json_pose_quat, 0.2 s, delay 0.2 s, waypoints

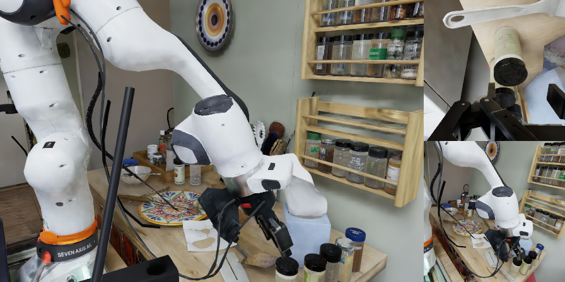R 328 -354 156, 41 -13 -90, 33 94 2, 64. Camera -130 -726 542, 58 77 -26, 80 -60 0
{"arm": {"position": [0.328, -0.354, 0.156], "rotation": [0.221, 0.164, 0.961, -0.028], "gripper": 0.064}}

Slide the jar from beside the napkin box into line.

{"arm": {"position": [0.337, -0.360, 0.120], "rotation": [0.215, 0.163, 0.962, -0.037]}}
